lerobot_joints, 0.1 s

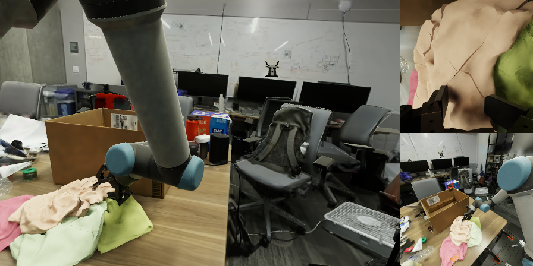R joints -211 -52 114 -140 -42 -16, 600 11 73, 26 71 -66, -22 -62 -75, 39. Camera -26 -200 456, 95 -16 -26, -14 -99 7
{"j1.pos": -210.7, "j2.pos": -52.3, "j3.pos": 113.8, "j4.pos": -139.6, "j5.pos": -42.2, "j6.pos": -16.3, "grip.pos": 46}

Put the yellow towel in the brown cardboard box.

{"j1.pos": -210.6, "j2.pos": -53.0, "j3.pos": 113.8, "j4.pos": -138.5, "j5.pos": -42.8, "j6.pos": -16.4, "grip.pos": 0}
